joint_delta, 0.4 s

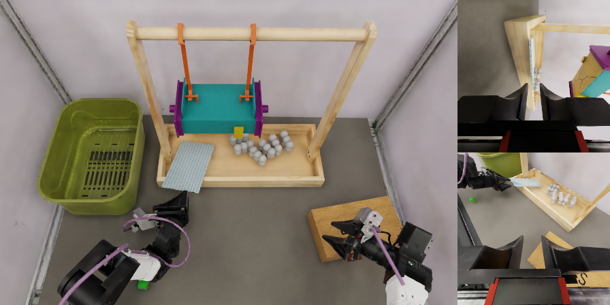R joints -31 62 44 -41 -73 -58, 263 -281 200, 61 75 -26, 77 -63 -1, 42. L joints -32 105 29 57 -36 -100, 401 137 85, 96 8 -28, 28 0 96, 28. Camera 4 -2 1050, 50 0 -86, 1 -100 1

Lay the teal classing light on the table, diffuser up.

R500500500500500500501 L481433563320467492541
